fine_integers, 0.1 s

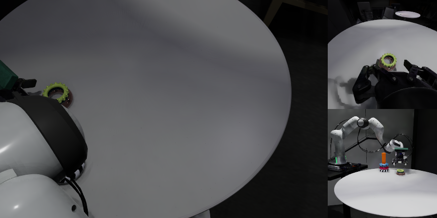R 742 53 69, 35 -75 -57, -91 -42 0, 88. Camera -2 -7 938, 55 -19 -81, -34 -94 -1
74210,5344,6915,20312,-12936,10690,8800

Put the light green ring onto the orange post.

74198,5351,6590,20411,-12961,10573,8800
